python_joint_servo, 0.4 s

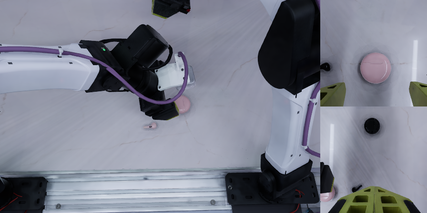R joints 25 116 114 -75 -26 -61, 364 -53 189, -2 49 -87, 100 1 -2, 0. L joints -56 105 64 -15 16 22, 211 -86 68, 7 -58 -81, -99 -14 1, 69. Camera -98 -51 706, 41 -1 -91, -2 -100 0
right.servo_j([0.444, 2.033, 1.990, -1.303, -0.459, -1.070])
right.gripper.move(0.000)
left.servo_j([-0.974, 1.831, 1.110, -0.261, 0.271, 0.384])
left.gripper.move(0.069)

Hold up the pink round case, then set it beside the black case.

left.servo_j([-0.983, 1.950, 1.130, -0.172, 0.283, 0.402])
left.gripper.move(0.070)
